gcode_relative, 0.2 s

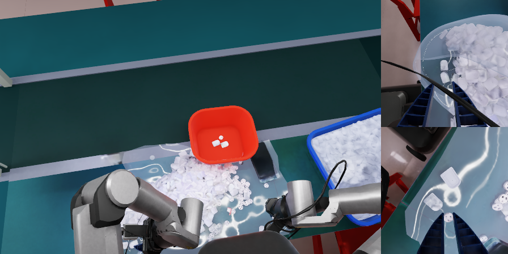R 207 -282 27, 0 0 -100, 77 64 0, 16. L 205 212 94, 1 64 -77, 99 -9 -7, 30. Camera 120 49 1102, 42 -7 -91, -17 -99 0

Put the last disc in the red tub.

T1 G91 G1 X0.0 Y0.0 Z0.0 A0.0 B0.0 C0.0 S9.3
T2 G91 G1 X0.0 Y0.0 Z0.0 A0.0 B0.0 C0.0 S29.9
